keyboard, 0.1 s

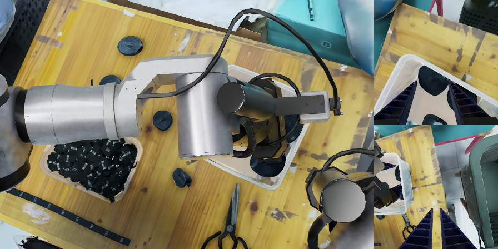R 84 725 75, 2 96 28, 85 13 -51, 15. L 6 830 209, 39 91 13, 5 12 -99, 63. Camera 854, -18 95 25, 98 19 0

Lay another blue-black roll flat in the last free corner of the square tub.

R> x1 L> a8 r16 w2 q3 x1
